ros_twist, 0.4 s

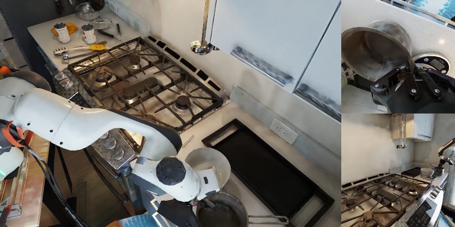R 741 -372 99, 35 8 -93, -65 73 -19, 10. Camera 556 -677 940, 15 65 -74, 98 -21 1

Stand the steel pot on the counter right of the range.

twist: {linear: {x: 0.000, y: -0.001, z: -0.029}, angular: {x: 0.00, y: -0.01, z: 0.01}}
gripper: {position: 0.000}
